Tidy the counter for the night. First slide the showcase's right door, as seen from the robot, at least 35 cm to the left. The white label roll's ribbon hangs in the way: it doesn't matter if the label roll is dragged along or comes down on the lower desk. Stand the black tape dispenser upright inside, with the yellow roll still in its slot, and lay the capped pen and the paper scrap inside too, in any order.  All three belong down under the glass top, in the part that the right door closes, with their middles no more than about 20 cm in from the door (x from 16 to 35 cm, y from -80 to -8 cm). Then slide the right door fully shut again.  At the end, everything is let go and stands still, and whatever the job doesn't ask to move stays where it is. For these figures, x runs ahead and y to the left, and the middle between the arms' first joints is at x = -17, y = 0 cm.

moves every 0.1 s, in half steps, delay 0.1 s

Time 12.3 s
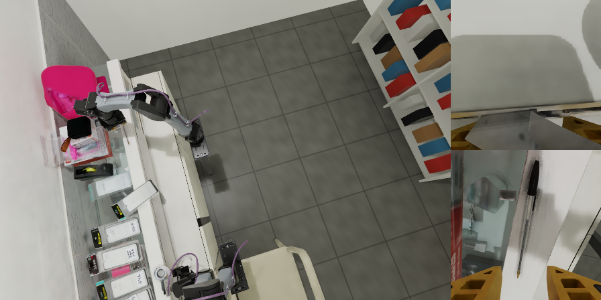C576 R375785357498600498586503551029 L436817179429569490483496598044

R495516515497522491500 L506492468494494498500
R496516513497520491500 L506492468494494498500
R499516515497520491500 L505492470494494498500
R503512509496516492500 L504492476494494498500
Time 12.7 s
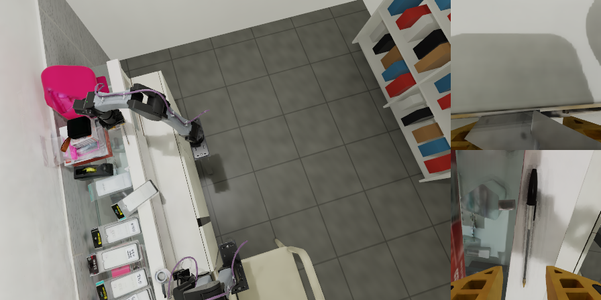C576 R373787358500600498589501545029 L437817176429570490483496598044

R504508508496512492500 L502492482494494498500
R504504506497510495500 L502492486494494498500
R504504506497508495500 L502492486494492498500
R505504504497508495500 L501492485494492498500
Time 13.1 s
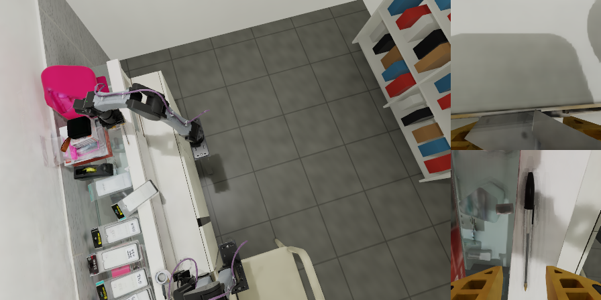C576 R373788358500600498590501543029 L438817175429570490483496598044

R505504504497508495500 L501492485494492498500
R505504504497506495500 L501492485494492498500
R506502502497504495500 L501492485494494498500
R508500501 L501492485494494498500
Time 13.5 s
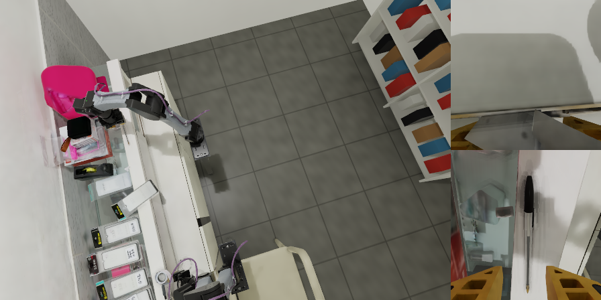C576 R373788359500600497592501540029 L438817175429570490483496598044

R509500499 L501492485494492498500
R509500497 L501492485494492498500
R507500498 L501492485494492498500
R504500499 L501492485494494498500
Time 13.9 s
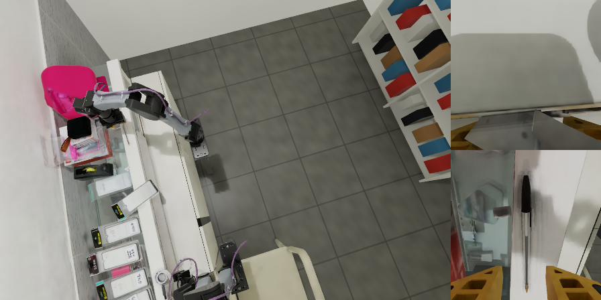C576 R373788359502600497592500539029 L438817175429570490483496598044

L501492485494494498500
L501492485494492498500
L501492485494492498500
L501492485494492498500
R501518492 L501492485494494498500
R501534484 L501492485494494498500
R503552478499500502500 L502492486494492498500
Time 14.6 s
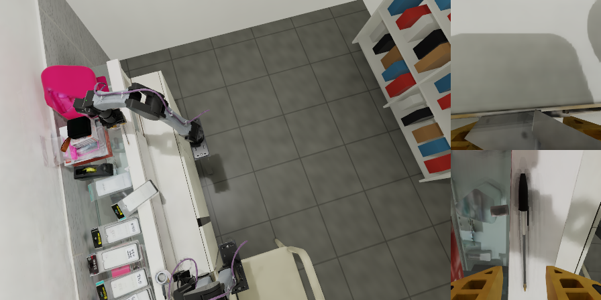C576 R374789359502600497592499539029 L438817175429570490483496598044

R504564474 L500492487494492498500
R497564476 L500492487494492498500
R490560480499500508500 L501492485494492498500
R487548487501500509500 L501492485494494498500
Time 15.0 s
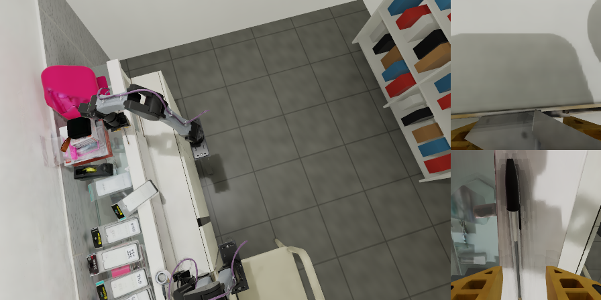C576 R376797357504600496592498538029 L438817175429570490483496598044

R490536491502498507500 L500492487494494498500
R490524491502498507500 L502492488494492498500
R495520490 L501492485494492498500
R499518491 L501492485494492498500
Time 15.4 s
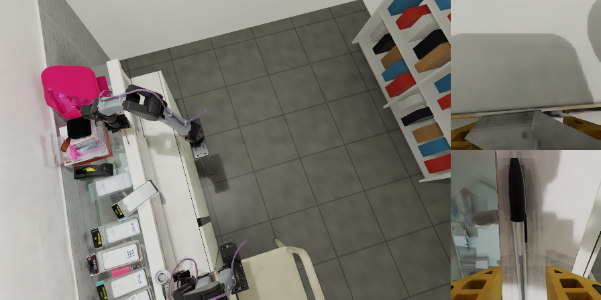C576 R375800357502600496593500537029 L438817175429570490483496598044

R501516490 L501492485494494498500
R499514489501498503495 L502492486494494498500
R501514490499498502495 L500492487494492498500
R501512490499496502492 L500492487494492498500
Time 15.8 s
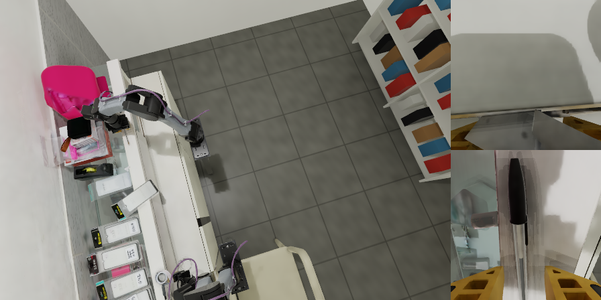C576 R375800357501600496593500537025 L438817175429570490483496598044

R501512490499496502492 L500492487494492498500
R501510492501496503492 L500492487494494498500
R497504495501498503492 L502492488494492498500
R497502497501498503493 L500492487494494498500
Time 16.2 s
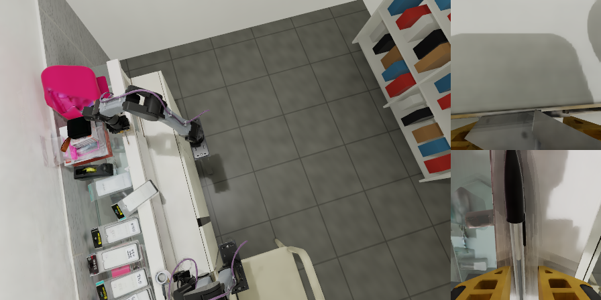C576 R376801356502600496593500538013 L438817175429570490483496598044

R497502497499498502495 L500492487494494498500
R497502497499498502495 L500492487494492498500
R499502497499500502495 L500492487494492498500
R499502497499500502495 L502492488494492498500
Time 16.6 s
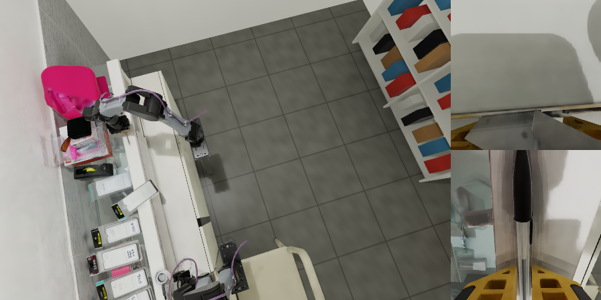C576 R376801356502600496592500538006 L438817175429570490483496598044

R499502497499500502495 L502492488494494498500
R499502497499500502495 L500492487494492498500
R499488497499500502506 L500492487494492498500
R499472497 L500492487494494498500
R503448509 L500492487494492498500
R505422523 L502492488494492498500
R503424522 L502492488494494498500
R502432520 L500492487494494498500
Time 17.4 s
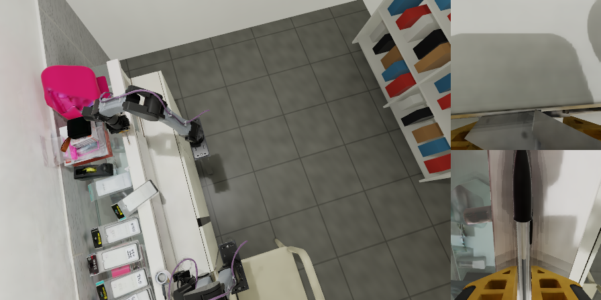C576 R376798356502600496592500538006 L438817175429570490483496598044

R506450515 L500492487494494498500
R508460513 L500492487494492498500
R506462513 L500492487494492498500
R505462512 L502492488494492498500
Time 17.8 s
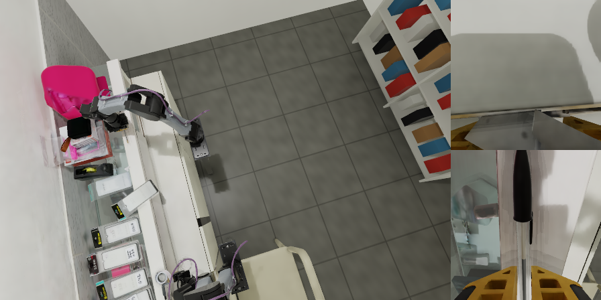C576 R376796357502600495592500538006 L438817175429570490483496598044

R501466511 L500492487494492498500
R498474508 L500492487494492498500
R499488504 L500492487494494498500
L502492488494492498500
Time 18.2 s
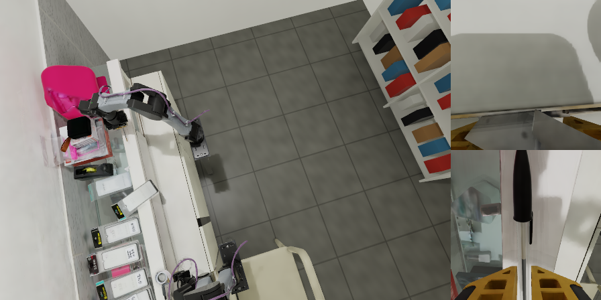C576 R376791358500600496592502539006 L438817175429570490483496598044

R502504501 L500492487494494498500
R500504500 L502492488494492498500
R498504499 L502492488494494498500
R498504499 L500492487494492498500
R498504499 L500492487494492498500
L500492487494494498500
R498504499 L500492487494492498500
L502492488494494498500
L500492487494492498500
L502492488494492498500
L500492487494492498500
L500492487494494498500
L500492487494494498500
L500492487494492498500
L500492487494492498500
R516514522496502511500 L502492488494492498500
R534522543492504525500 L500492487494494498500
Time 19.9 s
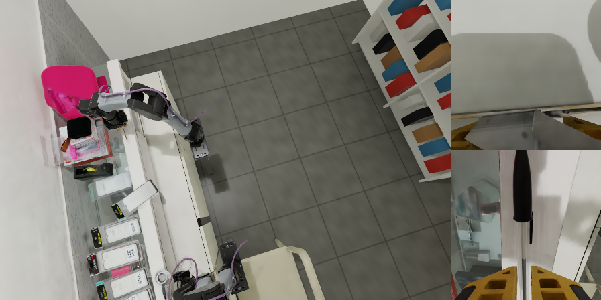C576 R376792358500600495592502538006 L438817175429570490483496598044

R536520543492504525500 L500492487494494498500
R528506549492502537500 L500492487494494498500
R511504550493498548500 L500492487494492498500
R510506535493496540500 L500492487494492498500
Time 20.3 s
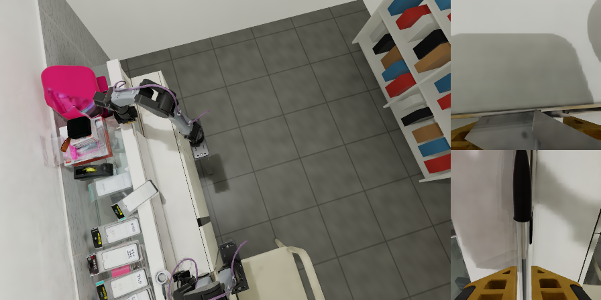C576 R386797367489599490594514532006 L438817175429570490483496598044

R509514545493498542500 L500492487494492498500
R501522549493496546500 L502492488494492498500
R502520540493494542500 L502492488494492498500
R493528546495494542500 L500492487494494498500
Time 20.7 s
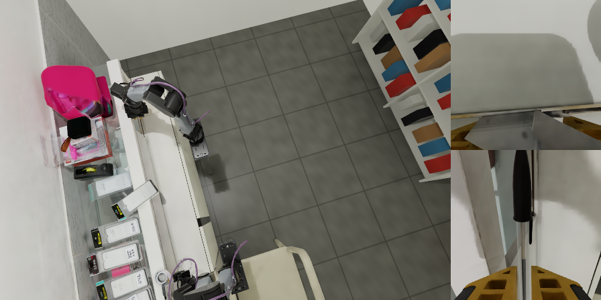C576 R393804375475596485593528525006 L438817175429570490483496598044

R477532545498490546500 L500492487494494498500
R479542544498490546500 L502492488494492498500
R479558546496492539500 L500492487494492498500
R473566544496490537500 L500492487494492498500
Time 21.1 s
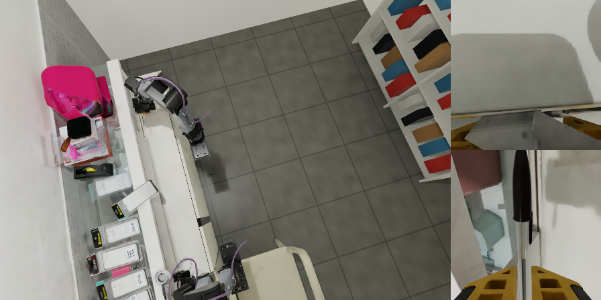C576 R394810383459590483587544522006 L438817175429570490483496598044

R465566541498490537500 L500492487494494498500
R465566541500490538500 L500492487494492498500
R465564541500490538500 L500492487494492498500
R465562541500490538500 L500492487494494498500
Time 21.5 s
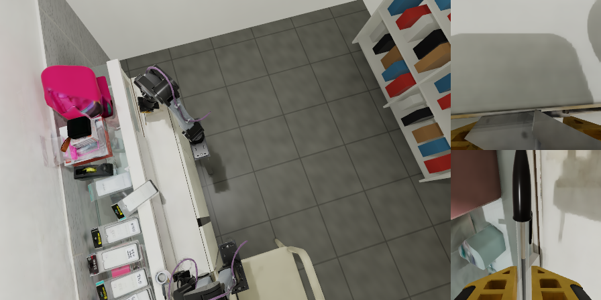C576 R391824389449583479581555520006 L438817175429570490483496598044

R462560545500490538500 L500492487494492498500
R454552550504492539500 L502492488494492498500
R452544552506492540500 L500492487494492498500
R460526538506492533500 L500492487494492498500
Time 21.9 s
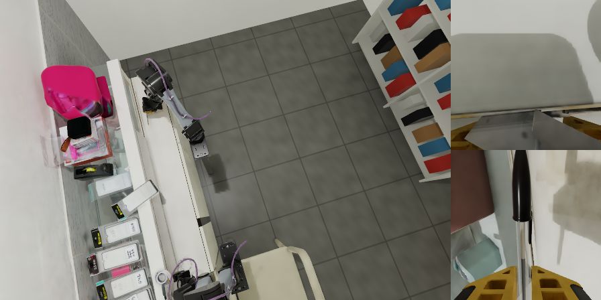C576 R389837395440576476575564517006 L438817175429570490483496598044

R462520527505492531500 L500492487494494498500
R460514521505492529500 L502492488494494498500
R461518517504494527500 L502492488494494498500
R467516512501494523500 L500492487494492498500
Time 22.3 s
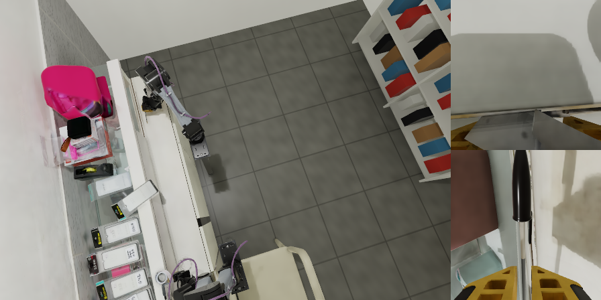C576 R385842398434571475568571519006 L438817175429570490483496598044

R472512510500496521500 L500492487494492498500
R474508508500496519500 L502492488494492498500
R477506507498498518500 L500492487494494498500
R479508506499498516500 L500492487494494498500
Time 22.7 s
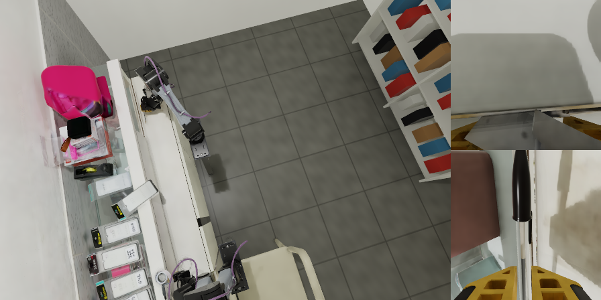C576 R382844400430567474564574520006 L438817175429570490483496598044

R479508506497498516500 L500492487494494498500
R482508505498498514500 L500492487494492498500
R487502502498498512500 L502492488494492498500
R489500501499500510500 L500492487494492498500
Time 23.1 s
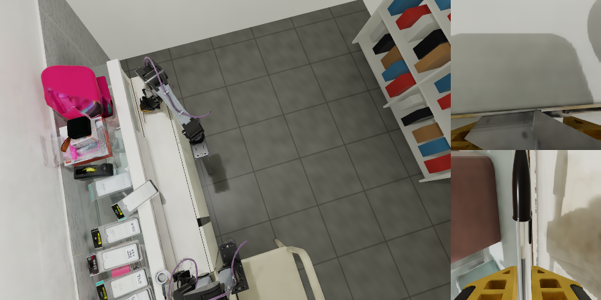C576 R380846401428564474561576519006 L438817175429570490483496598044

R492498498499500510500 L500492487494494498500
R494498498498498508500 L500492487494494498500
R496500494498498508500 L500492487494492498500
R498502493498498508500 L500492487494492498500
